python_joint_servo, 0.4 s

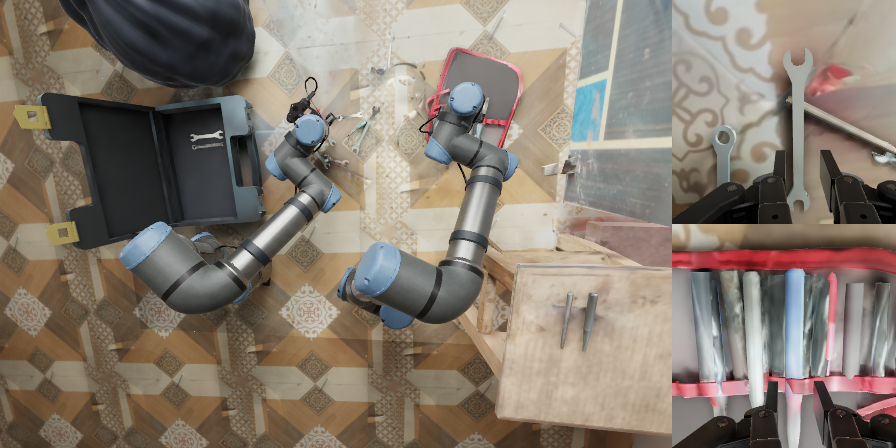R joints 72 -61 97 -129 -101 -192, 628 -402 55, -2 -20 -98, 12 97 -20, 25. L joints 51 -67 105 -128 -83 -89, 549 50 58, 8 9 -99, 76 -65 0, 25. Camera 470 -143 1175, -21 9 -97, 10 -99 -12
right.servo_j([1.250, -1.068, 1.699, -2.244, -1.770, -3.351])
right.gripper.move(0.025)
left.servo_j([0.897, -1.176, 1.840, -2.236, -1.449, -1.553])
left.gripper.move(0.025)

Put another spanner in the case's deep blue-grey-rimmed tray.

left.servo_j([0.904, -1.128, 1.862, -2.305, -1.449, -1.546])
left.gripper.move(0.024)
